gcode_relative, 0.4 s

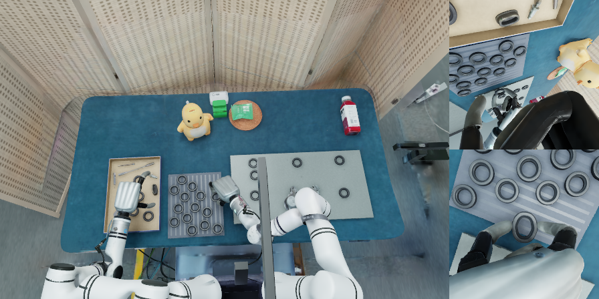R 346 68 59, -10 24 -97, 92 39 0, 37, tips 23 97 117, 18 128 142, -2 80 88, -16 86 79, -35 85 78. L 360 317 178, 40 -61 -68, 90 12 42, 102, tips -9 63 143, -4 154 153, 10 74 84, 22 85 73, 39 88 65. Camera 58 49 1342, 36 -2 -93, -4 -100 0

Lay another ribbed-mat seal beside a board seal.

T1 G91 G1 X26.2 Y-105.1 Z11.7 A0.3 B-0.2 C-11.6 S33.3
